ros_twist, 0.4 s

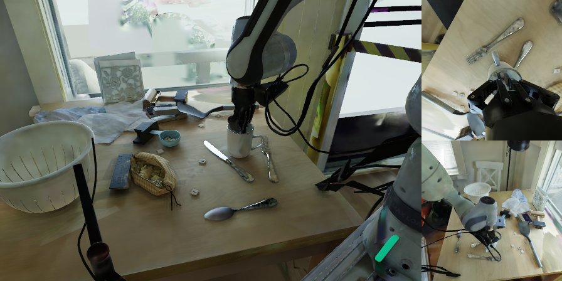R 491 -26 73, 0 1 -100, -29 96 1, 17. Camera -61 539 558, 65 -53 -54, -63 -78 0

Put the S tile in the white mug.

twist: {linear: {x: 0.001, y: 0.001, z: 0.008}, angular: {x: 0.00, y: 0.00, z: 0.01}}
gripper: {position: 0.029}
